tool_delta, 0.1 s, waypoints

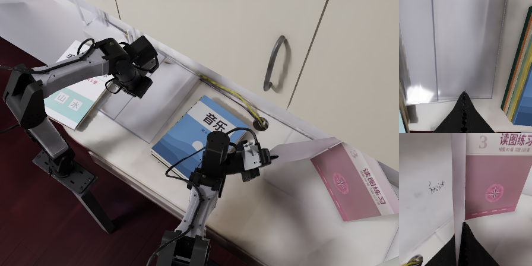R 200 1059 459, 96 18 23, 19 21 -96, 1. L -185 1129 709, 13 98 17, 84 -2 -54, 0. Camera 1266, 0 89 45, 100 0 0

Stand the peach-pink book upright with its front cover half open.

R517505497497508509499 L499500500500500500500
